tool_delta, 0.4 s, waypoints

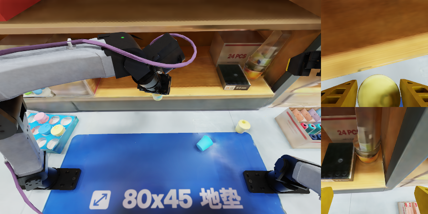R 449 253 351, 2 57 82, 100 0 -3, 93. L -13 347 361, 15 79 59, 98 -3 -21, 47. Camera 555, -1 80 60, 100 1 0

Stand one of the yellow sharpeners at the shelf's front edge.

R500500500 L507507503505504497454
